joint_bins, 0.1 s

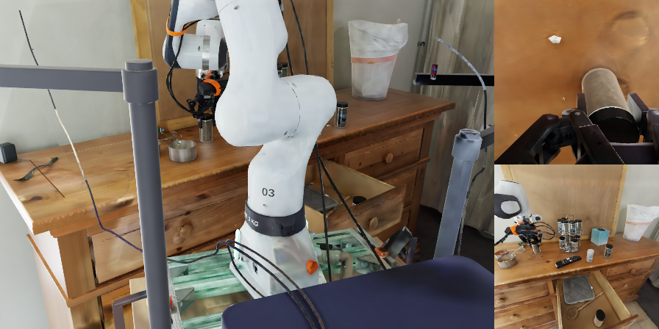R joints 23 28 -24 -112 22 146 -25, 659 -2 63, 17 4 -98, -18 98 0, 43. Camera -741 288 506, 88 -27 -38, -29 -96 0

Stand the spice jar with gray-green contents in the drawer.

128 127 127 128 127 126 128 7
